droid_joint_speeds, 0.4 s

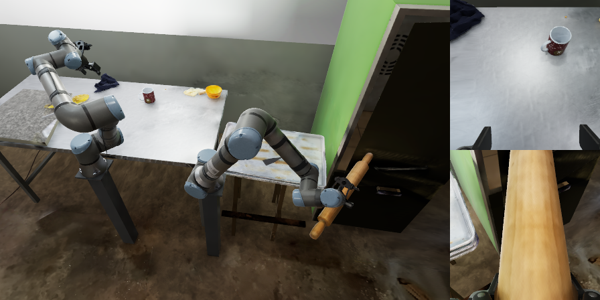R joints -189 -121 -104 -22 128 -60, -76 -1021 101, 56 -41 -72, -54 -84 5, 65. L joints -45 -53 -111 -86 69 42, 375 408 413, 47 -3 -88, 0 -100 3, 88. Camera -925 -577 1210, 70 11 -71, 15 -99 0

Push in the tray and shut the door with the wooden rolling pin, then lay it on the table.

[0.07, 0.01, 0.02, -0.03, 0.04, 0.04, 0.72, 0.00, 0.00, 0.00, 0.00, 0.00, 0.00, 0.00]
